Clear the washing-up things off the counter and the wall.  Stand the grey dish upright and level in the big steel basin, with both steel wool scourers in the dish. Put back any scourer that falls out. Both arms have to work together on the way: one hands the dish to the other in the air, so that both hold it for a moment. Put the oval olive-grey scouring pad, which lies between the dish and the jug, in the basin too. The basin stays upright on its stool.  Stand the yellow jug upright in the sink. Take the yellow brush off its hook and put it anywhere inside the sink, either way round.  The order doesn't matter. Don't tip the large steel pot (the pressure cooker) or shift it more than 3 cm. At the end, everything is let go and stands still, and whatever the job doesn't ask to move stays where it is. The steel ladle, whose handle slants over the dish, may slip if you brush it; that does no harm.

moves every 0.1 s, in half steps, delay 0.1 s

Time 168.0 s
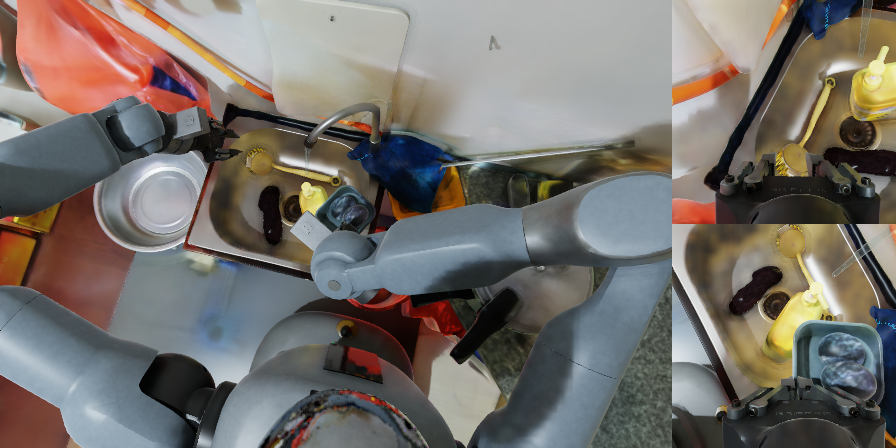C577 R499729296496596529565480573004e581610279 L447733352537588528522521405033e380610272

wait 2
L542490480498516497500e506498506
L639462418498556492500e515492517
L722434334498598489500e526488529
L726424269499620491500e531486533
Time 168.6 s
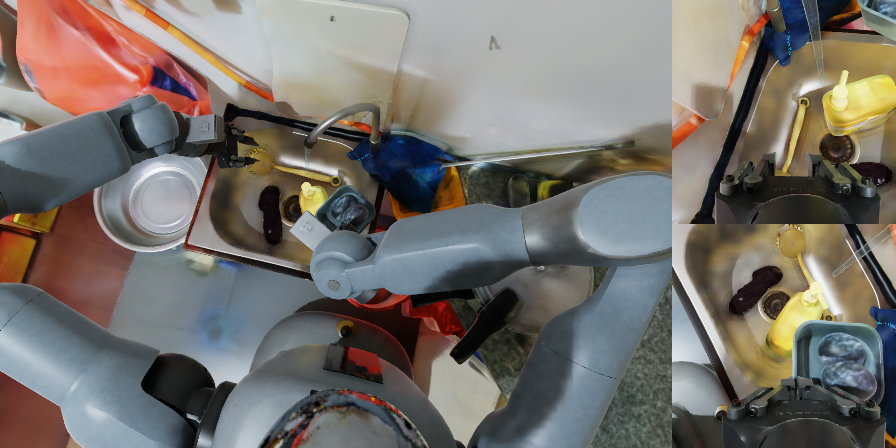C577 R499728296496596529565480573004e581610279 L465727341546587516495521402033e382609274

L657438266501612497500e529490529
L579464335500576500500e519494521
L528488430500530500500e509500511
L504500484
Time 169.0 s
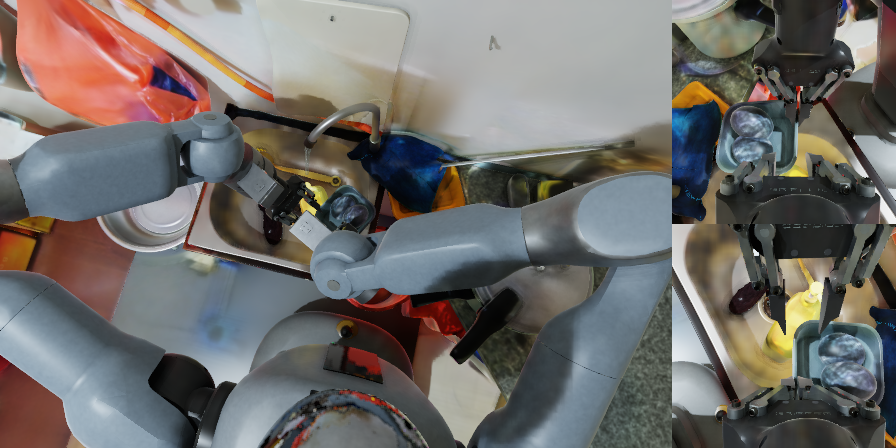C577 R499728296496596529565480573004e581610279 L493717302548586484437522425033e386607279

hold
hold
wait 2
L508516498
L516528495
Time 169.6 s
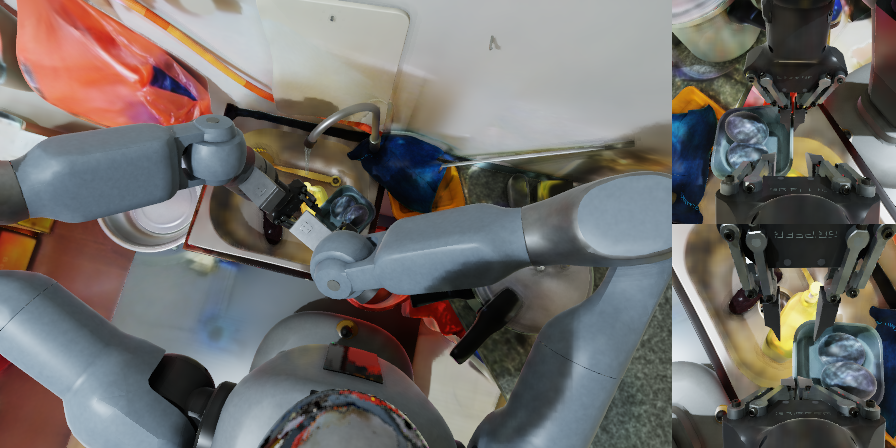C577 R499728296496596529565480573004e581610279 L493717301548586484436522426033e387608280

L514530492
L511524496
L508520498
L506516499
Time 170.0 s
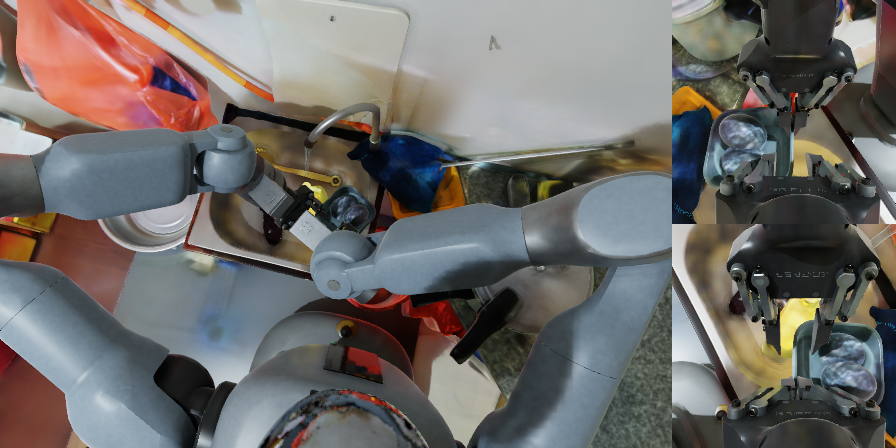C577 R499728296496596529565480573004e581610279 L496723300548586484436522426033e390609284

L506512499
L505512501
L505512501
L505512501
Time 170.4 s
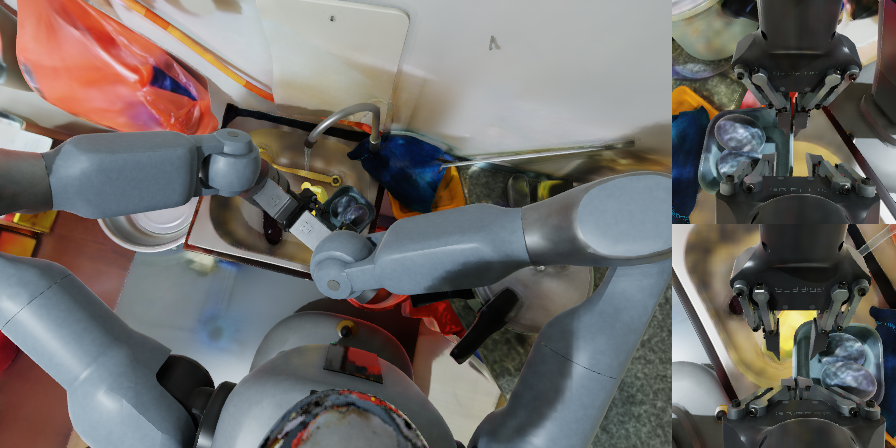C577 R499728296496596529565480573004e581610279 L497725299548586484436522426033e391609286

L504510500
L501506502500500500467
L501502502500500500467
L502500503500500500479
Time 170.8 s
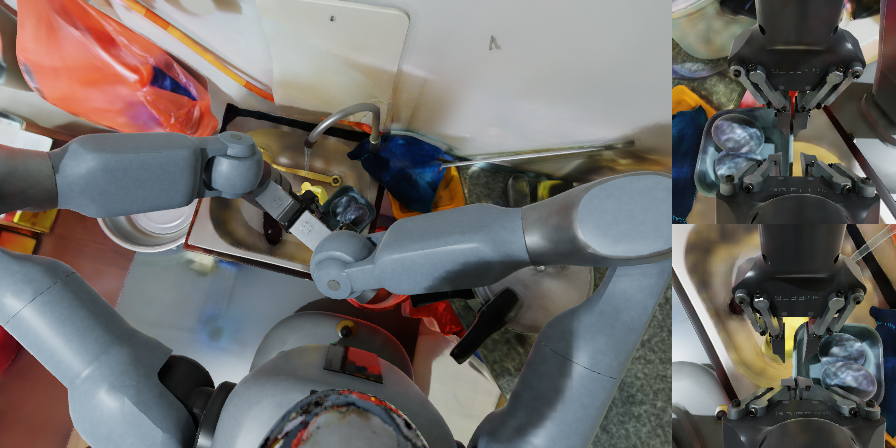C577 R499728296496596529565480573004e581610279 L498727299548586484436522426013e392610287

hold
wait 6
R500500500500500500520
R500498500500500500520
R500496500500500500516
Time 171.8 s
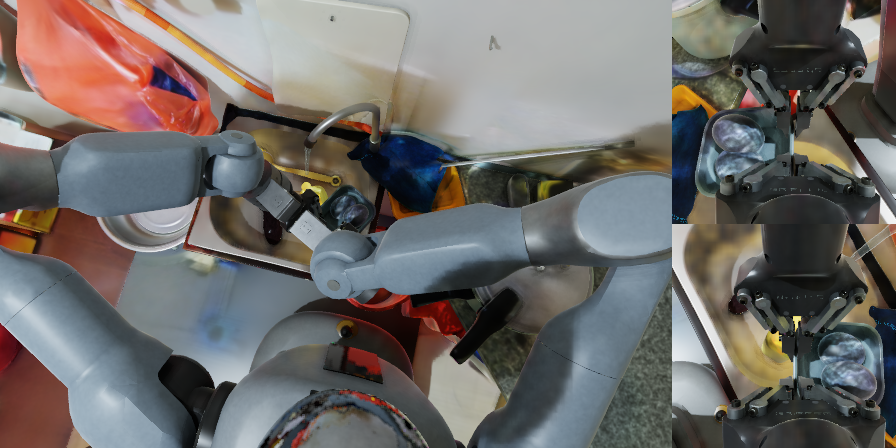C577 R499728296496596529565480573012e581610279 L498727299548586484436521426005e393610287

R500494500500500500505
R501486495
R502478492
R508454493
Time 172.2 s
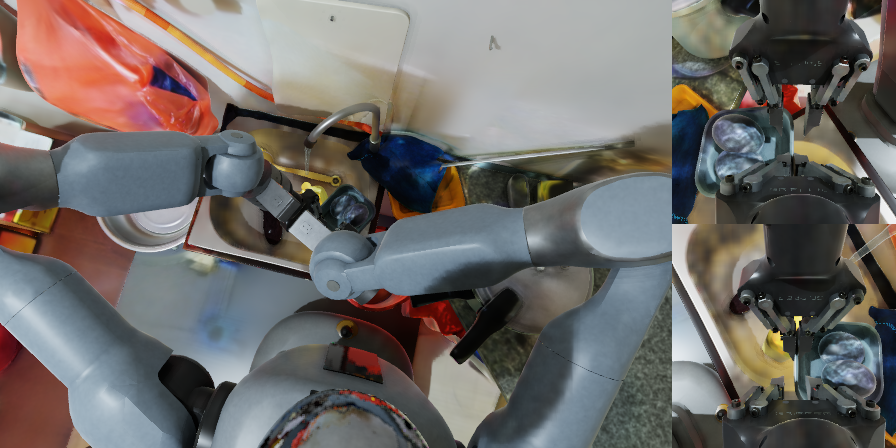C577 R499726296496596529565480573023e582608278 L498727299548586484436522426005e393610287

R514436492
R514438501503500501533
R516452504503500501533e516450465
R510476501500500500522e506464478
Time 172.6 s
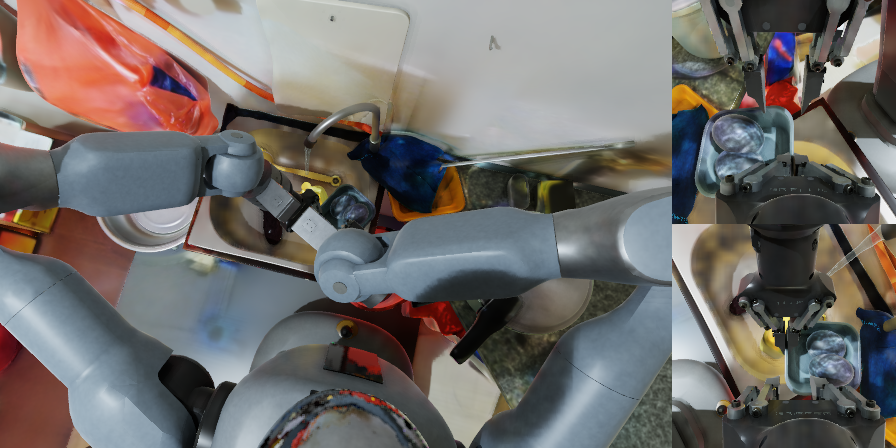C577 R501715295496595529565480573041e585601273 L498727299548586484436522426004e393610287

R505492501500500500506
hold
hold
hold
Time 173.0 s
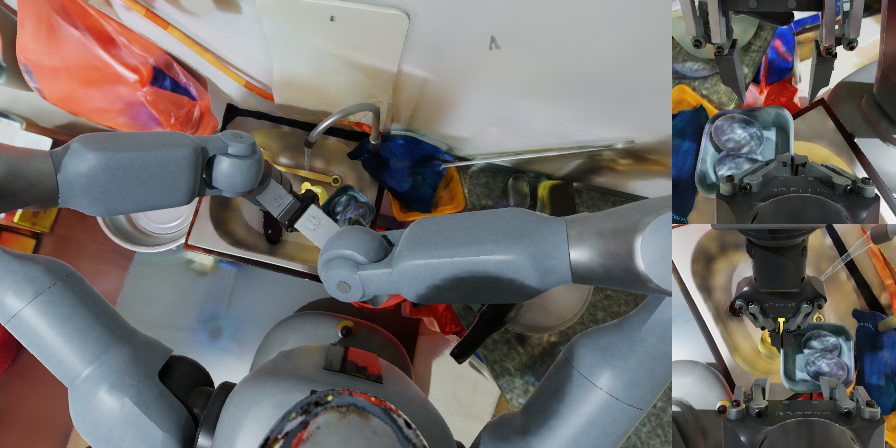C577 R502713295496595529565480573055e586597270 L498727299548586484436521426004e392610286

hold
L496498500e494504497
L482492506498504497497e474518483
L460488512496506493497e448540463
L432488526498506492497e428556445
L402494530499506494497e419568425
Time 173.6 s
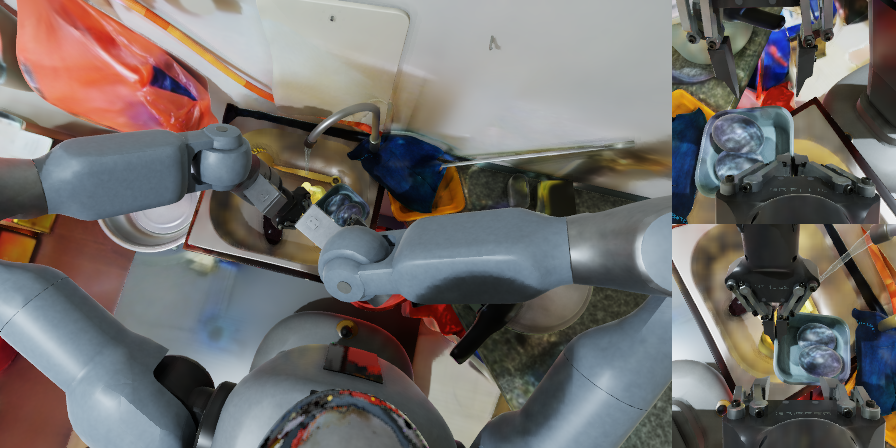C577 R502713295496595529565480573055e586597270 L492725300550584480434523429004e385616281

L369504531499504498497e419578406
L338518524500502504497e424580391
L313532513502502511497e436578380
L300542495501500513497e451572378
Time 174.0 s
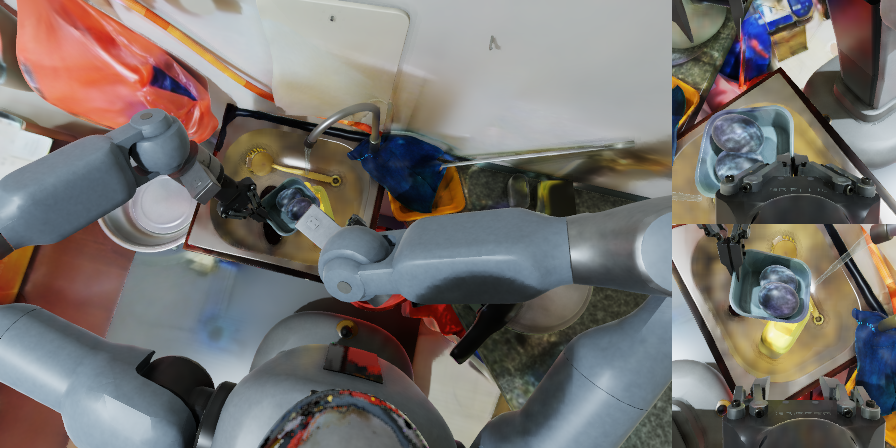C577 R502713295496595529565480573055e586597270 L462726304548585477429522433004e369631261

L301546478499496517497e465560381
L319544465498494520497e477548395
L360532464498494515497e489538418
L416518475498496508497e495522452
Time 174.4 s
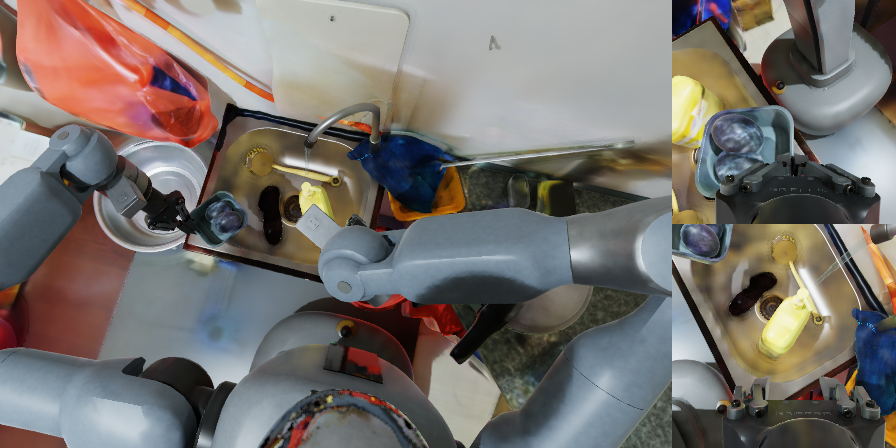C577 R502713295496595529565480573055e586597270 L424735298537590477427512432004e362642239

L465508493e500508484
L492502498
L496502498
L496502498
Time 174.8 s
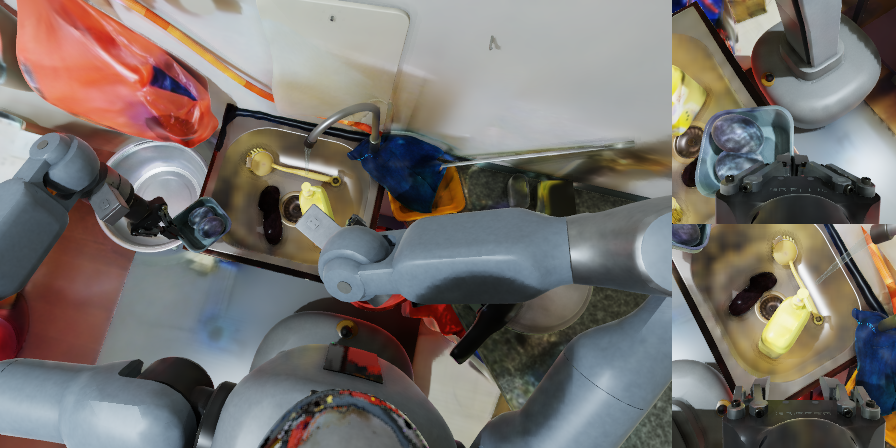C577 R502713295496595529565480573055e586597270 L417737297535591477428511431004e362645234

L496502498
L496502498
L496502498
hold
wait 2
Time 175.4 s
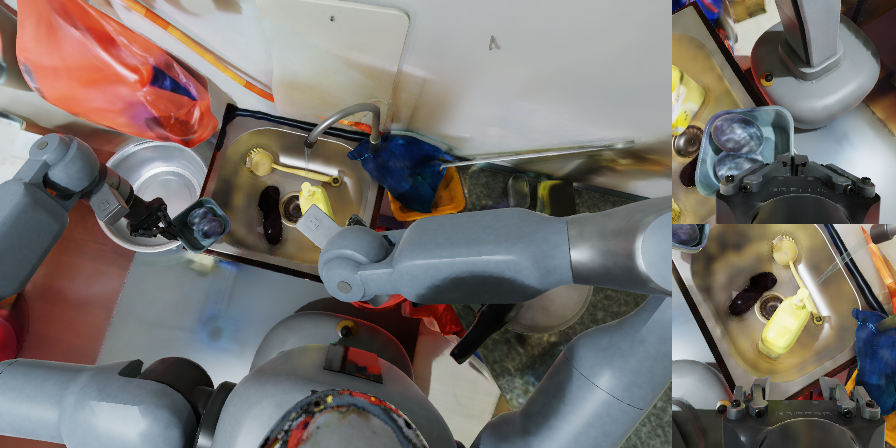C577 R502713295496595529565480573055e586597270 L417737296535591477428510431004e362645233

hold
L495502508500494500497e499502498
L482510532504476495497e499512487
L463522564508450490497e501528469
L435538590511428487497e503546459
L406554609516414484497e509566453
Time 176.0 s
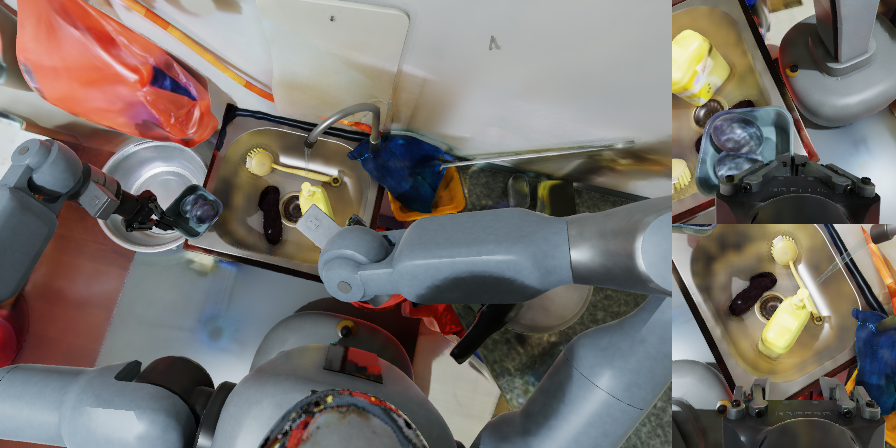C577 R502713295496595529565480573055e586597270 L412740306543590490448516416004e362650230

L379578613515402482497e516584453
L361606603512396481497e527600463
L354638587509396483497e538610478
L363670560504402486497e549618497
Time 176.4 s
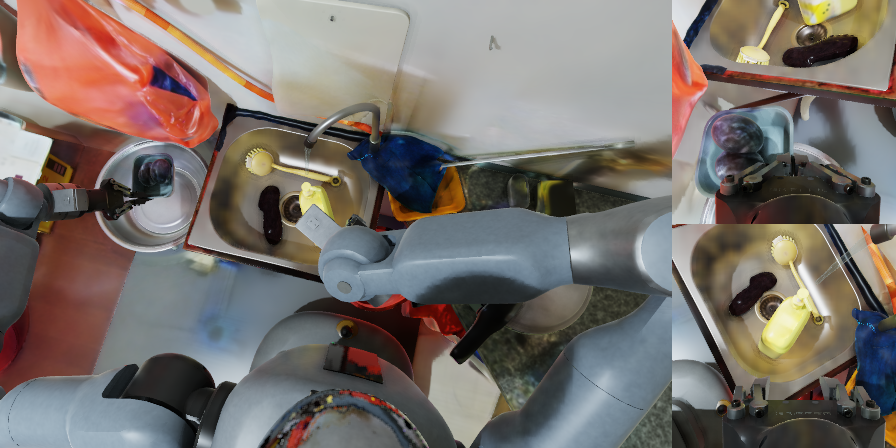C577 R502713295496595529565480573055e586597270 L387759329546582534518529406004e367668222

L390692535497410490497e559618514
L426702516491422493497e565610531
L462694502487436498497e568596544
L486672496486450504497e566580549
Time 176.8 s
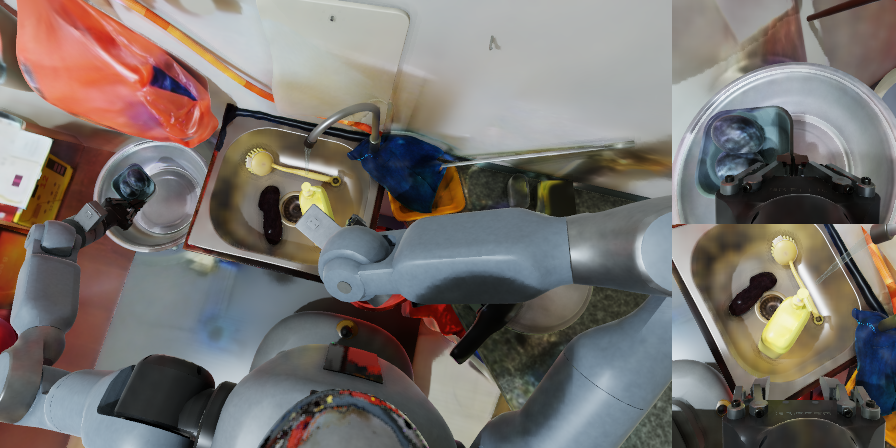C577 R502713295496595529565480573055e586597270 L367799336523581554571524434004e379691225

L507636496487464505497e559562549
L512596497489476504497e545542541
L506554499495486503497e525522527
L496520500499494503497e509506511
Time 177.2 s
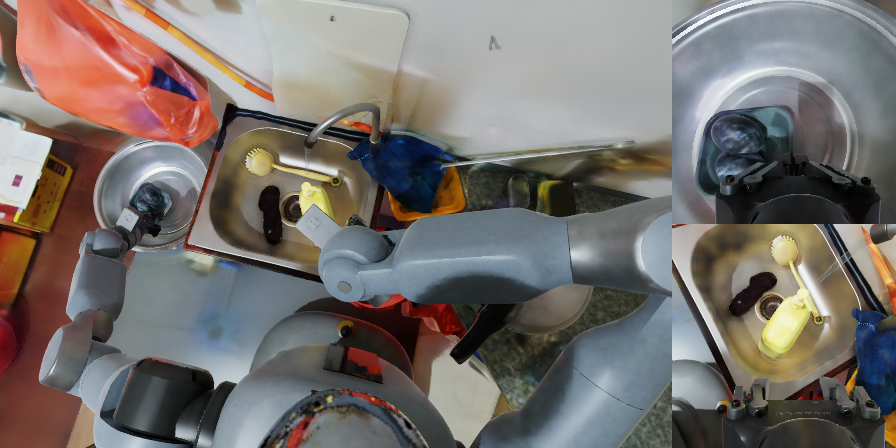C577 R502713295496595529565480573055e586597270 L369824336508586551584521451004e390703233

L494504497
L496498500
L497498502
L497498502
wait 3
L498498501500500500521
L498498501500500500521
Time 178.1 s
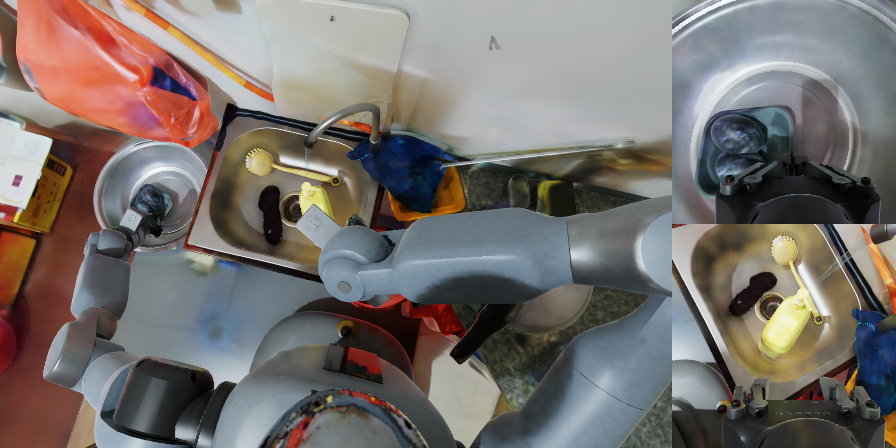C577 R502713295496595529565480573055e586597270 L368826336507586550585522452006e391704234

L499496498500500500516
L501496497499500498505e514512489
L497482490e506508471
L500470484
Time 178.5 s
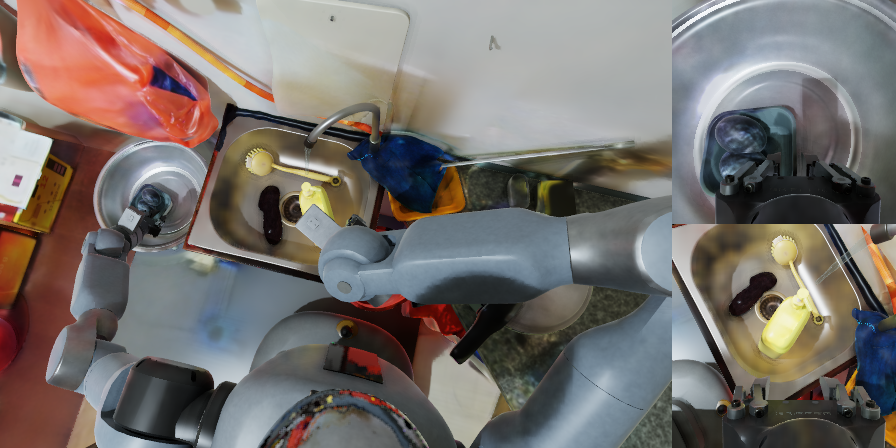C577 R502713295496595529565480573055e586597270 L368824336507586550585522452023e390704232

L493438469498504501500
L486408464498510504500
L484394470495522508500
L488396472492530507500
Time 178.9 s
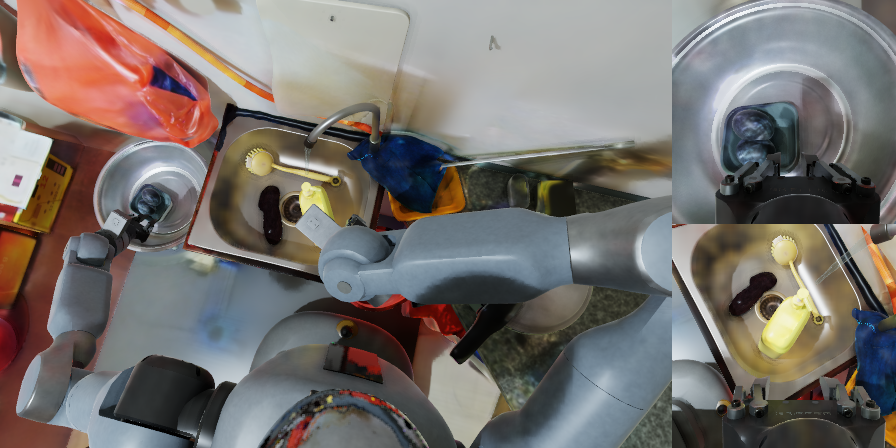C577 R502713295496595529565480573055e586597270 L364811329507588548582522448023e383696221

L483396475492530507500
L479398473491528508500
L480398474491526508500
L478398478492524507500
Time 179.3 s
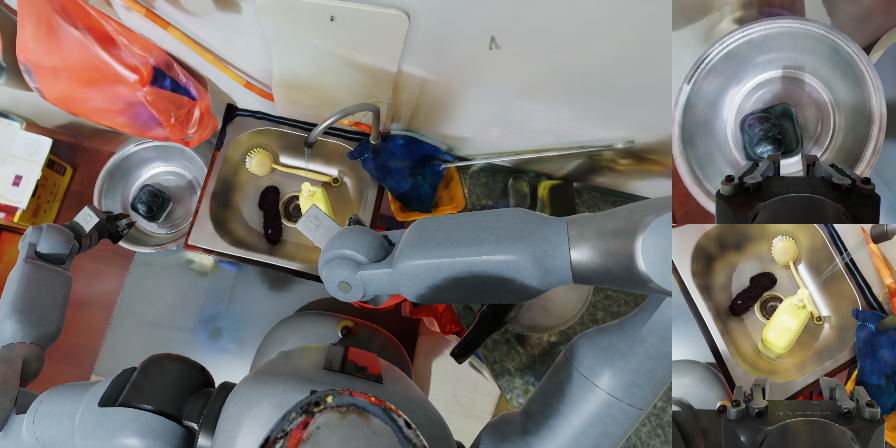C577 R502713295496595529565480573055e586597270 L360789323511591540569522431023e372679216

L482416481494520506539
L484434481496516505539
L493468488497508502527
L498492497500502500509
